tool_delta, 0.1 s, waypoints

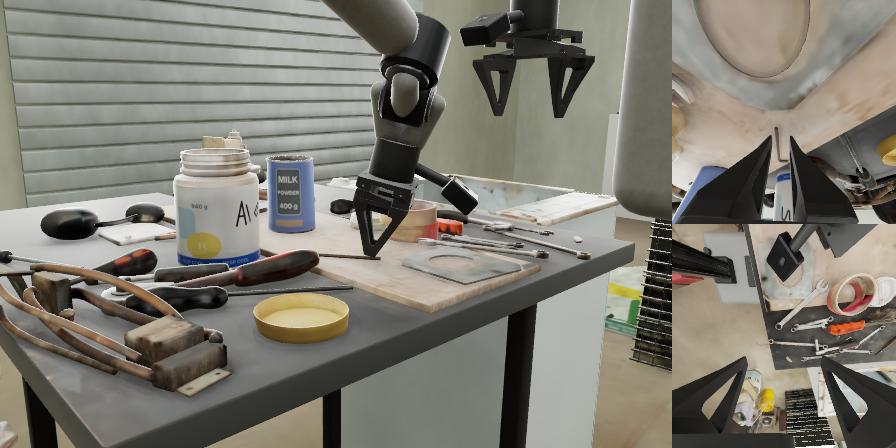R 244 18 758, 0 100 -1, -57 1 82, 89. L 47 189 717, -22 97 5, -23 0 -97, 21. Camera 221, 0 22 98, 100 0 0

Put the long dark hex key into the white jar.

R501498501500500500499 L501498507500500500501
